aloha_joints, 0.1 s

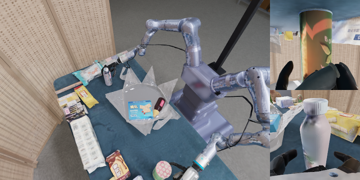R joints 22 -83 15 -58 -61 41 65, 471 -448 83, 58 77 -27, 80 -60 0, 72, tips -20 87 128, -37 147 138, -36 84 91, -54 79 83, -68 78 71. L joints -25 -90 -21 -82 46 63 -20, 467 322 104, 65 -74 -18, 75 66 0, 89, tips 21 78 136, 30 156 142, 30 73 86, 44 80 72, 60 82 59. Camera 666 343 1007, -27 -51 -82, -88 48 0
[-0.431, -1.565, -0.364, -1.427, 0.802, 1.101, -0.340, 0.93, 0.021, 0.078, 0.136, 0.030, 0.156, 0.142, 0.030, 0.073, 0.086, 0.044, 0.080, 0.072, 0.060, 0.082, 0.059, 0.377, -1.446, 0.262, -1.010, -1.068, 0.719, 1.141, 0.76, -0.020, 0.087, 0.128, -0.037, 0.147, 0.138, -0.036, 0.084, 0.091, -0.054, 0.079, 0.083, -0.068, 0.078, 0.071]

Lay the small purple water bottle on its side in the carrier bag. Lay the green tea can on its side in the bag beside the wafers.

[-0.472, -1.607, -0.382, -1.394, 0.766, 1.104, -0.312, 0.98, 0.020, 0.079, 0.135, 0.030, 0.155, 0.142, 0.030, 0.073, 0.086, 0.044, 0.080, 0.072, 0.060, 0.082, 0.059, 0.384, -1.453, 0.266, -1.012, -1.055, 0.714, 1.134, 0.74, -0.020, 0.087, 0.128, -0.037, 0.147, 0.138, -0.036, 0.084, 0.091, -0.054, 0.079, 0.083, -0.068, 0.078, 0.071]
